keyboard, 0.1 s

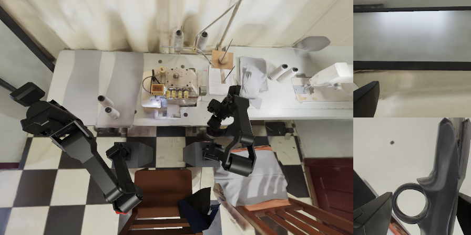R 266 762 216, -8 100 6, 60 0 80, 43. L -455 462 188, -83 11 54, 1 -98 21, 71. Camera 812, 5 96 26, 100 -5 0

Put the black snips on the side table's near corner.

R> d13 r2 w9 x9 L> x1
